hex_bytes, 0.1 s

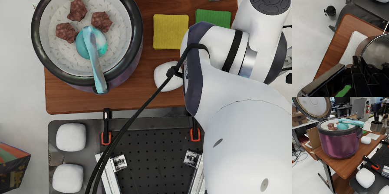R 260 885 146, 10 98 -18, -87 0 -50, 4. Camera 1003, 2 100 7, 100 -2 0

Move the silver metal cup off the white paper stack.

800800800800800800FFA
